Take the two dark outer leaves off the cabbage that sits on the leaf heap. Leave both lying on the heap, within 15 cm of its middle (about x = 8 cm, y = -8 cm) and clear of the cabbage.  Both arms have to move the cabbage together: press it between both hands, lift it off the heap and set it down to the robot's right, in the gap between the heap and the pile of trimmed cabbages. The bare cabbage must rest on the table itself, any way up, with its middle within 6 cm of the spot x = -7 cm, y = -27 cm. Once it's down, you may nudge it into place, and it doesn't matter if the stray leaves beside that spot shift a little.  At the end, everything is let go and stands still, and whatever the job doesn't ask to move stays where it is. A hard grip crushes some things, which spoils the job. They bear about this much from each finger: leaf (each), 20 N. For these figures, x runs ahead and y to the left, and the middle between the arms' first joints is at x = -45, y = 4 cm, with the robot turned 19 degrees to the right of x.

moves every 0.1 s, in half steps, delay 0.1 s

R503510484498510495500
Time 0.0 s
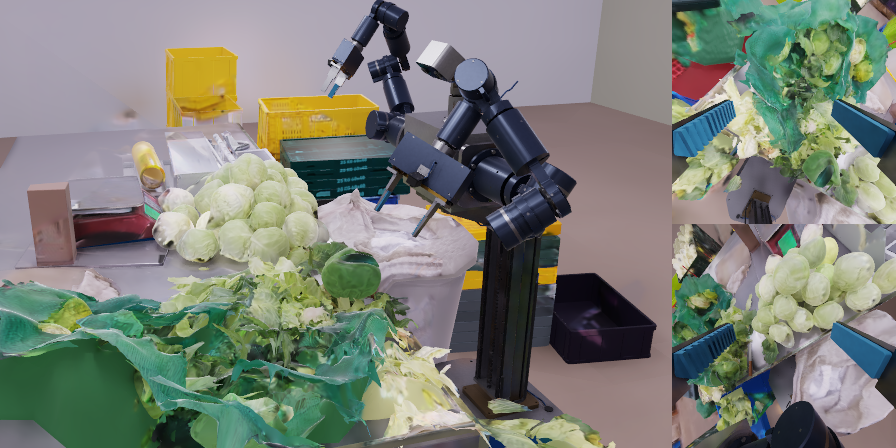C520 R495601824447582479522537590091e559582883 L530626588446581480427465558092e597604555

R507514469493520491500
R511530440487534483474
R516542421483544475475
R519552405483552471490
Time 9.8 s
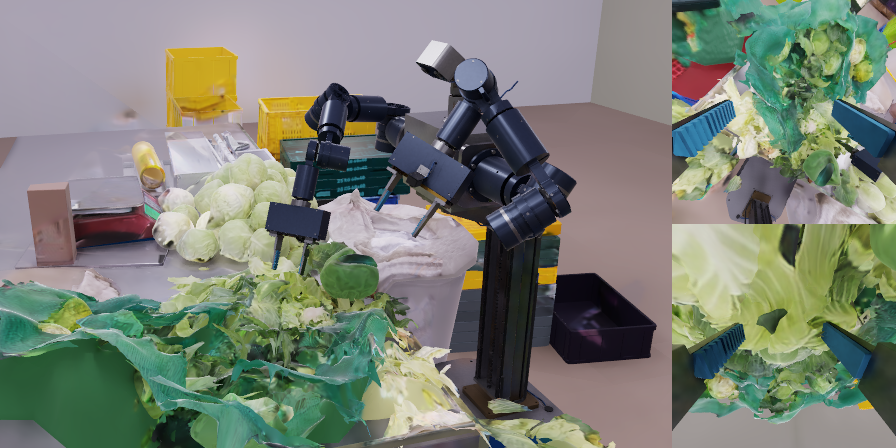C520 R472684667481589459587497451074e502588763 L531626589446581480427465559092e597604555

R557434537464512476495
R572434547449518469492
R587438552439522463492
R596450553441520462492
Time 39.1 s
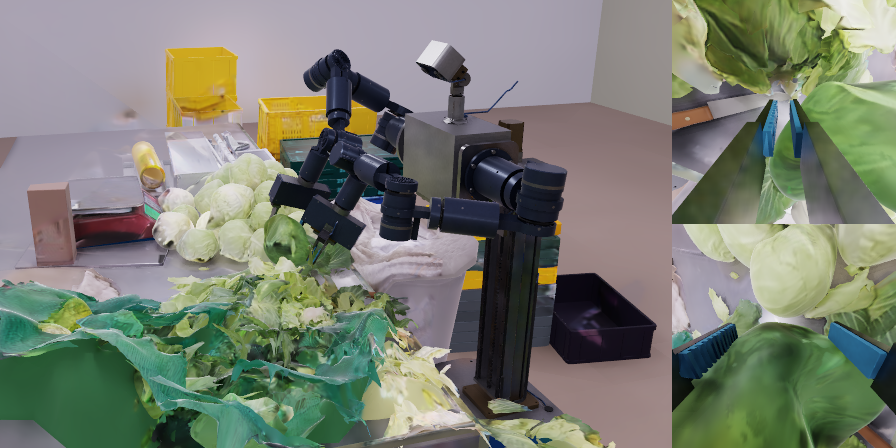C520 R461688737456589513583535543087e502573777 L483699706451587503416452524012e538625636

R492550499 L488548521
R496546494 L492542512
R498542495 L492536510
R500532494 L491526507
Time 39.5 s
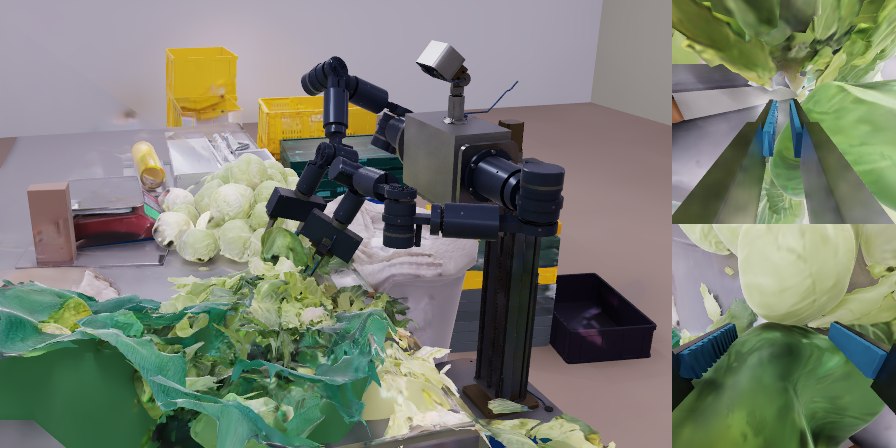C520 R458697738455588513582535546087e500577774 L481709708450587503415451522012e538631640

R500524494 L493520508
R501518492 L493512508
R503514492 L495508509
R505508493 L497502508
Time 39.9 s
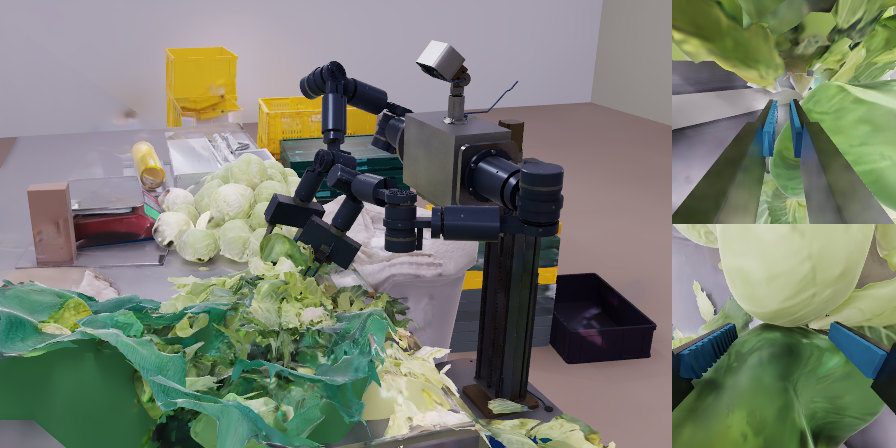C520 R458701738455589513582535546087e499579773 L480713708451587503415451522012e539633641

R505502493 L497498508
R505500491 L497498508
R505502491 L497496508
R505502493 L497496508
R505502493 L495496507
R505502491 L495496507
R505502491 L497498508
R505502493 L497498508
R505502493 L497496508
R505502491 L497496508
R505502493 L497496508
R505502493 L497496508
R505500493 L499498504
R501500496 L502498501
R498500499 L506500496
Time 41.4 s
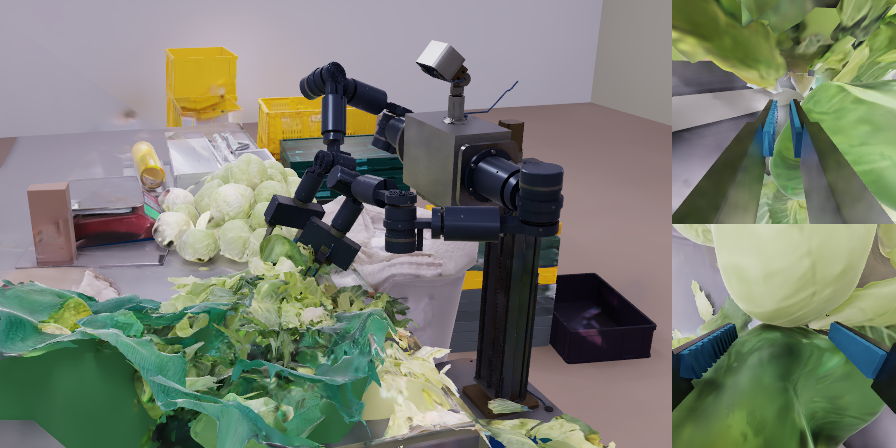C520 R458701738456589513582535546087e499579773 L480713708450587503416451522012e539634640

R497498503 L510502491
R499492504 L513498488
R499488504 L515494486
R502474505 L517476487
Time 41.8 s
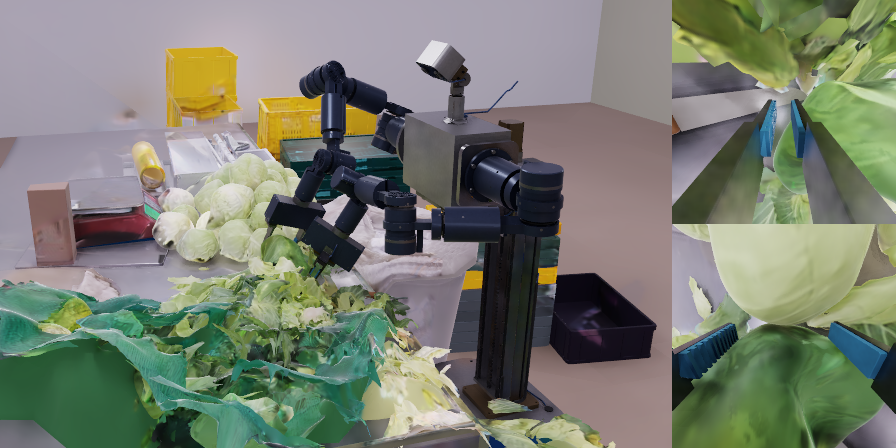C520 R458700738457589511582534546087e499577775 L483712706450586505416450522014e538632637

R507458505 L519462488
R509440503 L521442488
R512430502 L523426489
R514426503 L523420489
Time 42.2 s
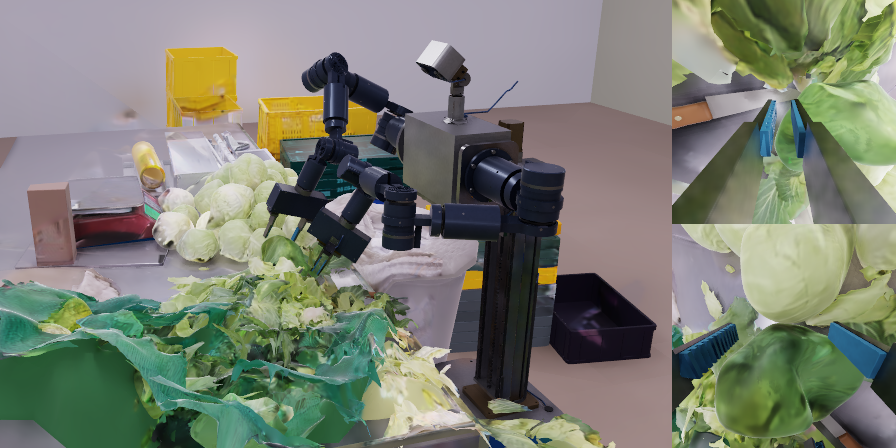C520 R461689739457590511582534546087e501572779 L488701704449586505417450523014e538627633

R514424503 L520420490
R509440503 L515438493
R506456502 L513454494
R504478501 L505476498
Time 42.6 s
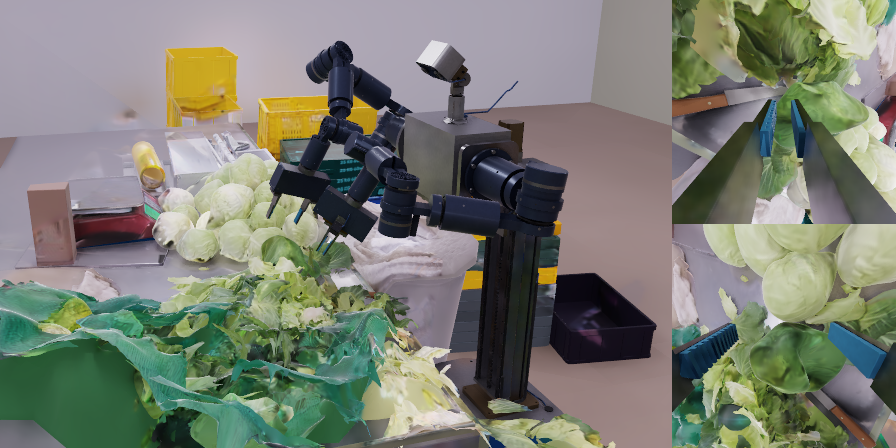C520 R463677739457590511582534546087e504566785 L491688702449586505417450522014e538620630

R502494501 L500492500
hold
hold
hold
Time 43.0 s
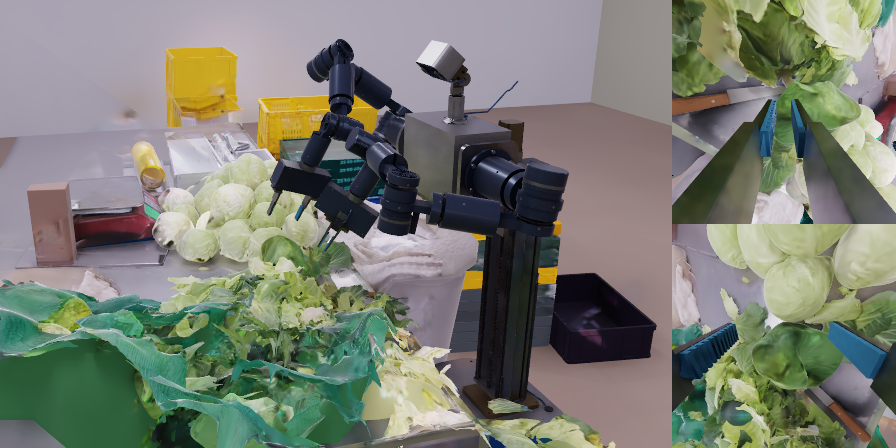C520 R463676739457590511582534546087e505565786 L492686703449586506417449522014e538618630

hold
hold
hold
hold
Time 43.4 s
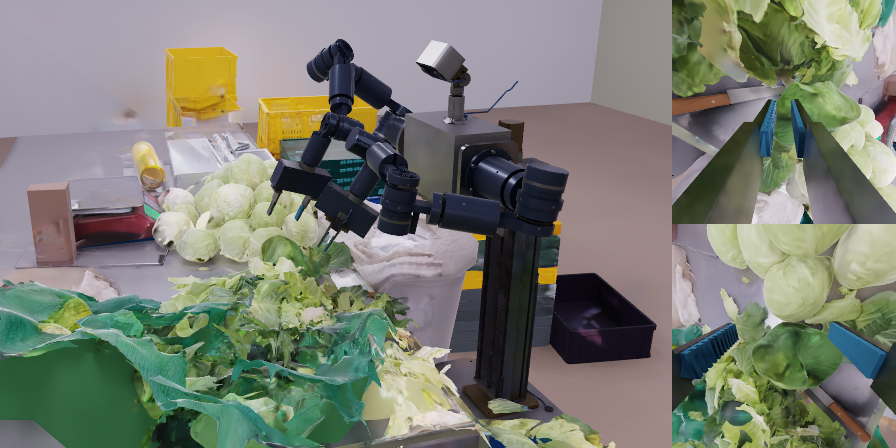C520 R463676739457590511582534546087e505565786 L492686703449586506417449522014e538618630

hold
hold
hold
hold
